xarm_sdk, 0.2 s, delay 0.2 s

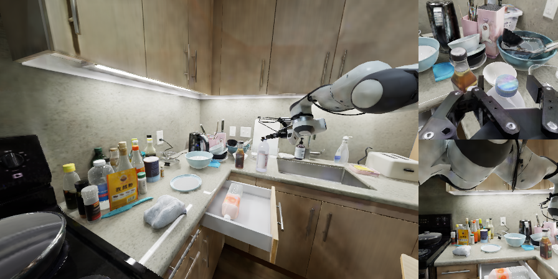R 749 -486 254, 93 2 -37, 2 -100 -1, 62. Camera 268 438 434, 76 -62 -21, -63 -77 3
arm.set_servo_cartesian([748.9, -485.8, 254.4, -178.9, -68.0, -0.1])
arm.set_gripper_position(605)

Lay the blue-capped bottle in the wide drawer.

arm.set_servo_cartesian([763.4, -485.8, 247.0, -179.8, -67.8, 0.7])
arm.set_gripper_position(609)
